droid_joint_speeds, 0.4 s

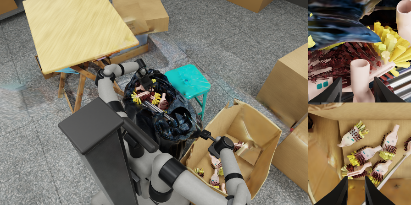R joints -78 80 -77 -132 16 35 -62, 328 -180 619, -1 18 -98, 100 6 0, 18. L joints -77 62 -83 -71 72 48 -34, 423 401 551, 18 -23 -96, -28 -94 17, 34. Camera -227 -322 1695, 42 43 -80, 72 -69 0

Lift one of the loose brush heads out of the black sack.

[-0.03, 0.04, 0.06, 0.02, 0.07, -0.06, -0.06, 0.78, 0.07, -0.04, 0.02, 0.04, 0.03, -0.04, 0.06, 1.00]
